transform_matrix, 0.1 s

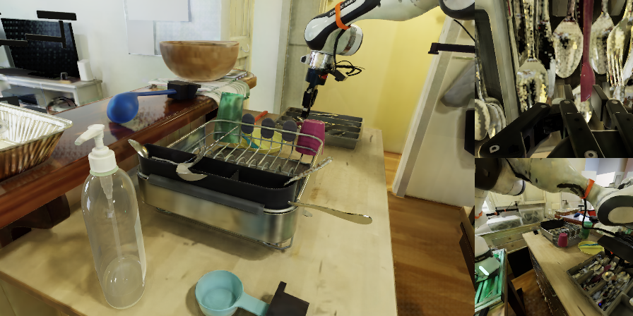R 603 -452 70, 11 14 -98, 0 99 14, 22. Camera 408 601 389, 36 -82 -44, -91 -42 3
matrix: -0.993 0.004 0.114 0.603 0.020 0.990 0.139 -0.452 -0.113 0.141 -0.984 0.070; gripper: 0.022

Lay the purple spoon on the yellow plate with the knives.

matrix: -0.991 -0.009 0.134 0.608 0.015 0.984 0.176 -0.446 -0.133 0.176 -0.975 0.072
